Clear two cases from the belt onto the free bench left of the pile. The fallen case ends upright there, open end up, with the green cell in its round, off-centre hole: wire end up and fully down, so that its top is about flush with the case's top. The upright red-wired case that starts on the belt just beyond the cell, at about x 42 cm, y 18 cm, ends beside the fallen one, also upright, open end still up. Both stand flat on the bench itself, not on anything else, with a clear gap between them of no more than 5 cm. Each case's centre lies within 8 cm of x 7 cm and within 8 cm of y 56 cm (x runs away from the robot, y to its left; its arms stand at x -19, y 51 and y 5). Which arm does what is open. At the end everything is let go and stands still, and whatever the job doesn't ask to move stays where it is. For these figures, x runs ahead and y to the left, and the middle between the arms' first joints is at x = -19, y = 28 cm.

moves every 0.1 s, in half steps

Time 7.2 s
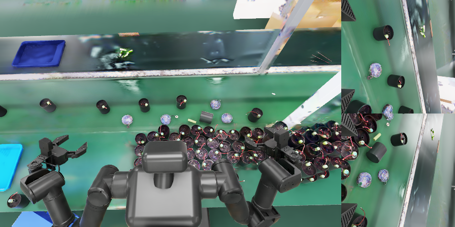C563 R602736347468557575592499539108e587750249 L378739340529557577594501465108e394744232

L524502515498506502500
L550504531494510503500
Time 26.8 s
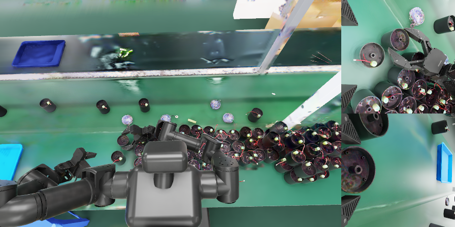C563 R416795353416553489487500599088e549750322 L403765316539582542573500432097e384640250

hold
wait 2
R514486500
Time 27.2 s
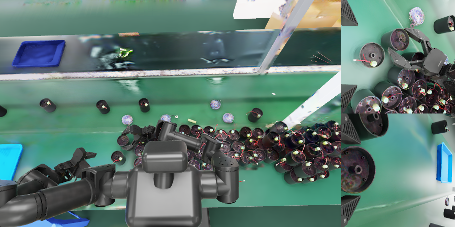C563 R416795352416553489487500599088e549750322 L403765316539582542573500432097e384640250

R526472503
R547452511
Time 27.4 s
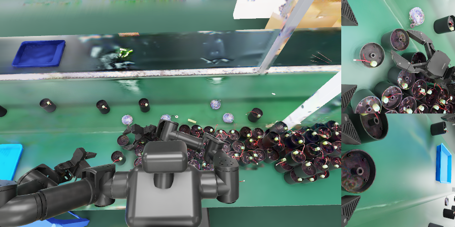C563 R420792352416553489487501599088e553750322 L403765316539582542573500432097e384640250

R560438514
R581442525501504494500
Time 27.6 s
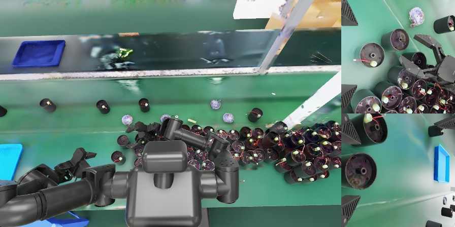C563 R426786354417554489488501599088e559748323 L403765316539582542573500432097e384640250

R596452534501506490500
R610468546500508484491
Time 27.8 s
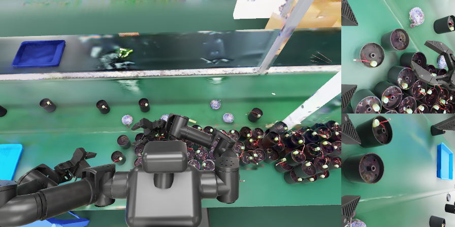C563 R437782357419558491490502599088e566745324 L403765316539582542573500432097e384640250

R617480556500510480491
R619484559500510480487
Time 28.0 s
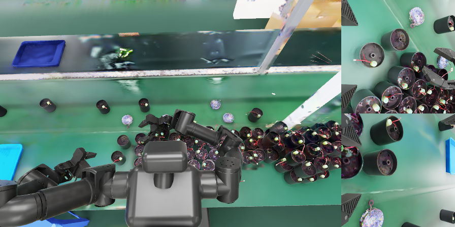C563 R446781361422562492493503600083e571743326 L403765316539582542573500432097e384640250

R619484559500510480491
R621486557498510480489e551468503
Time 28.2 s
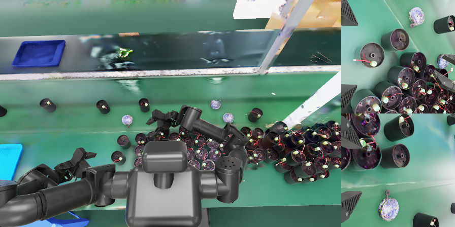C563 R461780367428569494497505600074e578738327 L403765316539582542573500432097e384640250

R619484557500510480492e546468501
R619486557500512478489
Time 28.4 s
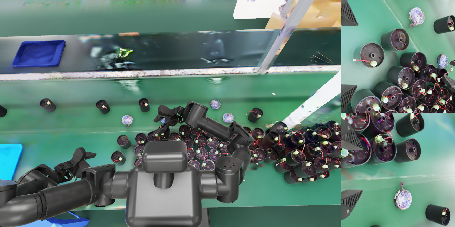C563 R473779373433575496501506600069e583735327 L403765316539582542573500432097e384640250

R621488557498512478492
R621492555498514478490
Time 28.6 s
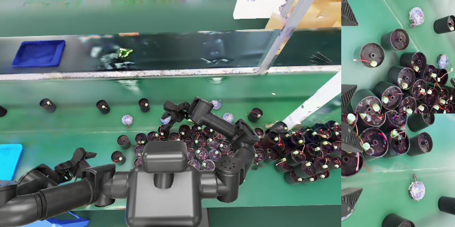C563 R485778378439579498505507600063e588730328 L403765316539582542573500432097e384640250

R625502555497514474493
R624510549495516472492
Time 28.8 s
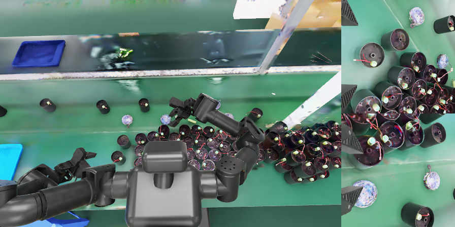C563 R497778383447585499511508599058e592725328 L403765316539582542573500432097e384640250

R626518547493518471495e521466504
R625526541491520469494e513472507
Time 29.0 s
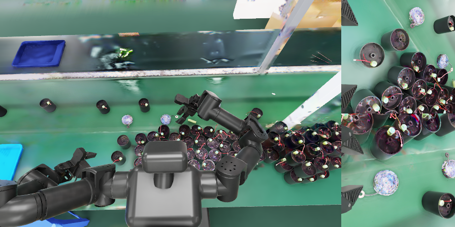C563 R510781387456590500518509598055e594722329 L403765316539582542573500432097e384640250

R621534537491520469500
R610536530491520469500
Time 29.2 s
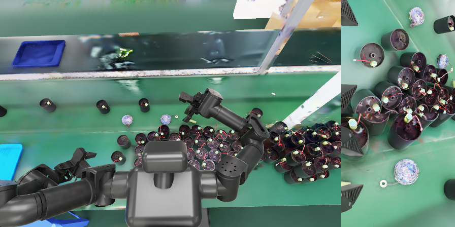C563 R522784390466594500526510596052e594719330 L403765316539582542573500432097e384640250

R599538523489520471500
R572530514492514479500
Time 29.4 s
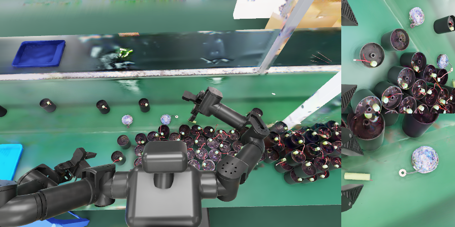C563 R531788392475597498533510594052e594717331 L403765316539582542573500432097e384640250

R551524510494510485500
R525514505497506492500
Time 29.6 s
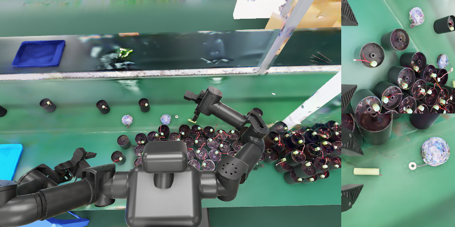C563 R535790393479598497537510592052e594716332 L403765316539582542573500432097e384640250

R506506503
hold
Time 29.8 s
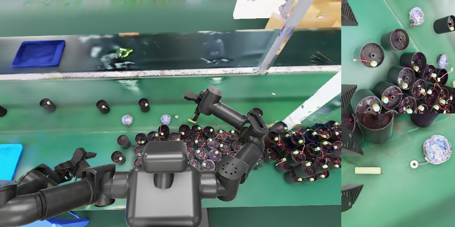C563 R536790393480598497537511592052e593716332 L403765316539582542573500432097e384640250

hold
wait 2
R494502503499500492500
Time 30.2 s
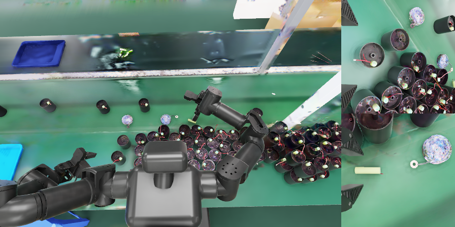C563 R536790393480598497537511592052e593716332 L403765316539582542573500432097e384640250

R488504503496500484500
R474506503493496475491
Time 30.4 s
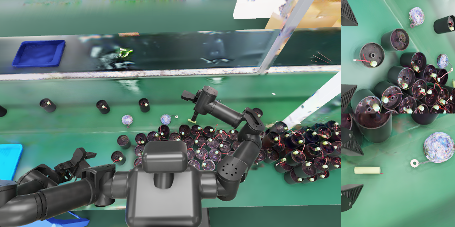C563 R535791394485599496538510592052e590715335 L403765316539582542573500432097e384640250

R473506507495496468491
R469506509494496466488
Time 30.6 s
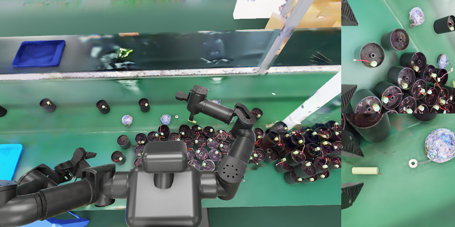C563 R532792394499600493538507592044e579712342 L403765316539582542573500432097e384640250

R473506511494498464492
R473506511494498464490
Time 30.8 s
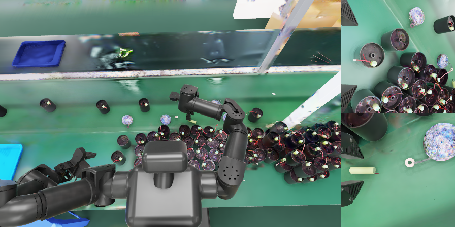C563 R529793395511599490538505592038e567708347 L403765316539582542573500432097e384640250

R473504511494498464493
R485516512497498468491
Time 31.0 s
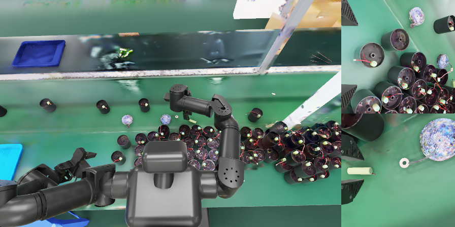C563 R526794396523597488538502592033e555705349 L403765316539582542573500432097e384640250

R493530507497498472494
R508548497498500484500
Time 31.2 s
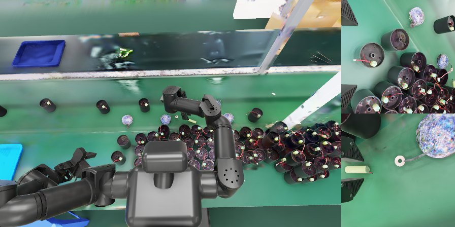C563 R525797397531594488538500593030e547706349 L403765316539582542573500432097e384640250

R515556492
R519548488
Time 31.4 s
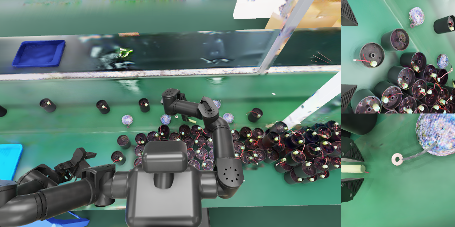C563 R527801396532594488537499593029e546709349 L403765316539582542573500432097e384640250

R511534491
R504516496498500500479
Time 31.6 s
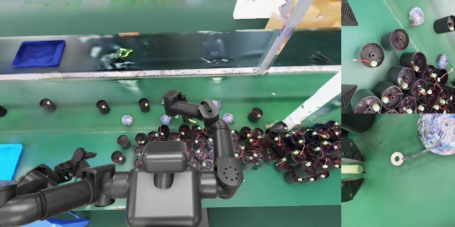C563 R528805395532594487538499593026e547711348 L403765316539582542573500432097e384640250

R502508498498500500479
R502502500500500500484
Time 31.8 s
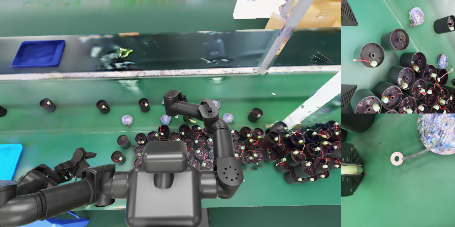C563 R528805395532594487538500592015e546711348 L403765316539582542573500432097e384640250

R502504500500500500493
R502504498500500500493
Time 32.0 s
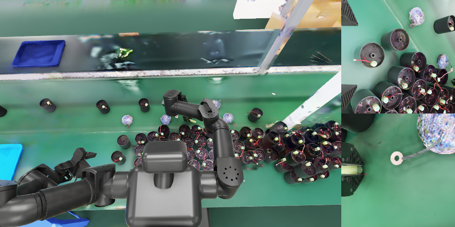C563 R528805396532594487538500592015e547711348 L403765316539582542573500432097e384640250

R502504498500500500493
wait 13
R490492499499494506490
R480480500499488512490
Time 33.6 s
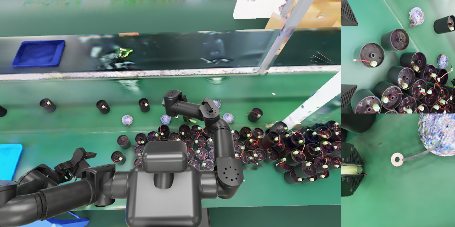C563 R527805395530595488536501593015e549711348 L403765316539582542573500432097e384640250

R460456504502478522490
R449438510505472530490
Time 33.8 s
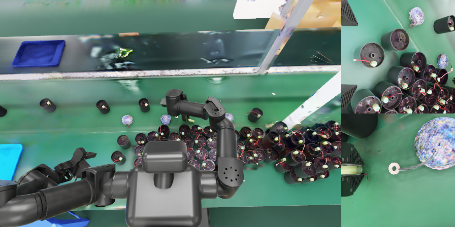C563 R523801395523597491527503596015e555708349 L403765316539582542573500432097e384640250

R437426509506468536490
R432424507504468538490
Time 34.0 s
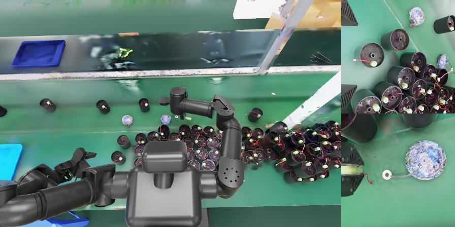C563 R516794396511599494515504599015e562705349 L403765316539582542573500432097e384640250

R422424501505468542490
R419426497505472544490
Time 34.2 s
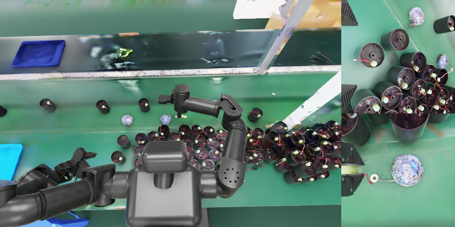C563 R508786396497600496503504600015e569703348 L403765316539582542573500432097e384640250

R410432486503474544490
R403438478501476546490
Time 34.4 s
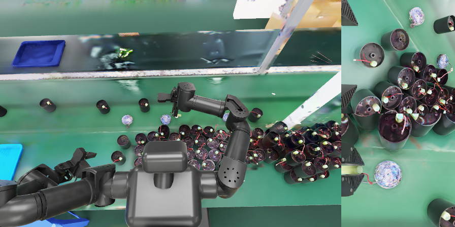C563 R498780394482598496493503600015e573704346 L403765316539582542573500432097e384640250

R392446466499482548490
R387452458497486549490
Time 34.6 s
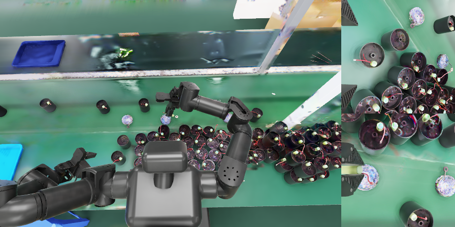C563 R487775391465594494486501599015e576707345 L403765316539582542573500432097e384640250

R379464445495490549490
R379472441493496547490e491584475
